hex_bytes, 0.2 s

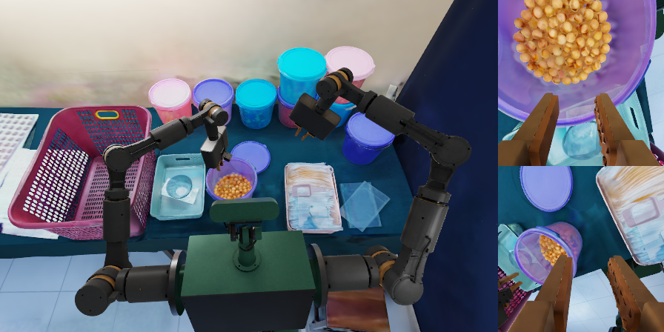R 173 750 613, -26 96 9, 81 26 -53, 19. L -127 898 582, 6 98 -17, -30 -14 -94, 20. Camera 1153, -1 84 54, 100 1 0

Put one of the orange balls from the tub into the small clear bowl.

800800800800800800B9C7E67F981D7F87FC7FBB42
